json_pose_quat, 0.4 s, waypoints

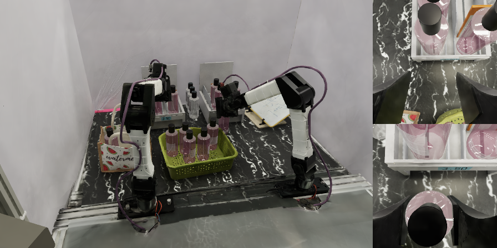R 451 -109 96, 83 0 -56, 0 -100 0, 51. L 455 223 210, 85 3 -53, 3 -100 -1, 65. Camera -653 264 776, 83 -14 -54, -16 -99 0
{"right": {"position": [0.451, -0.109, 0.096], "rotation": [0.000, -0.884, 0.002, -0.467], "gripper": 0.051}, "left": {"position": [0.455, 0.223, 0.210], "rotation": [0.010, -0.873, -0.010, -0.487], "gripper": 0.065}}

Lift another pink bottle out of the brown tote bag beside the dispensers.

{"right": {"position": [0.449, -0.109, 0.101], "rotation": [-0.004, -0.890, -0.004, -0.456], "gripper": 0.010}, "left": {"position": [0.386, 0.239, 0.215], "rotation": [0.026, -0.902, -0.047, -0.429], "gripper": 0.059}}
